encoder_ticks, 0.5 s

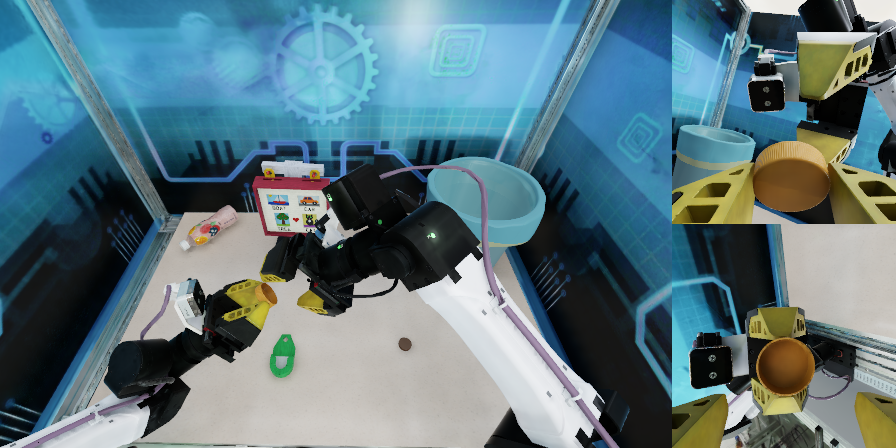R joints 43 97 125 -76 -32 62, 217 22 397, 4 78 -63, -9 -62 -78, 67. L joints -33 63 23 73 28 -36, 218 64 369, 37 -81 46, -92 -26 28, 38. Camera -42 -63 807, 69 3 -72, 2 -100 -1
2539,3151,3465,1185,1681,2754,67,1670,2769,2311,2875,2368,1643,38

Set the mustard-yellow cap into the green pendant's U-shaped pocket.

2563,3161,3431,1242,1692,2773,67,1669,2769,2311,2870,2365,1643,0
